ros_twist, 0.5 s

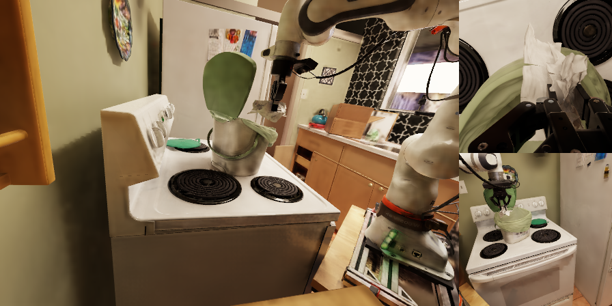R 459 154 275, 0 2 -100, -66 75 1, 24. Camera 100 811 305, 61 -73 -30, -73 -67 13

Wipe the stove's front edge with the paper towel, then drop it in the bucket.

twist: {linear: {x: 0.103, y: 0.051, z: -0.016}, angular: {x: 0.00, y: 0.00, z: -0.02}}
gripper: {position: 0.000}
